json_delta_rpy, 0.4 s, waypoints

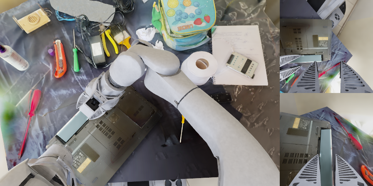R 520 185 76, -18 51 -84, 64 71 29, 48. L 358 230 209, 11 27 -96, -75 65 10, 70. Camera 378 29 781, 28 -5 -96, -3 -100 4

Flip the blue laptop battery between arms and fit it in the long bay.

{"right": {"position": {"x": 3.8, "y": -6.1, "z": 10.0}, "rotation": {"roll": 0.0, "pitch": 0.2, "yaw": -0.6}, "grip": 0.42}, "left": {"position": {"x": -0.3, "y": -0.1, "z": -0.1}, "rotation": {"roll": 0.0, "pitch": 0.3, "yaw": -0.3}, "grip": 0.60}}
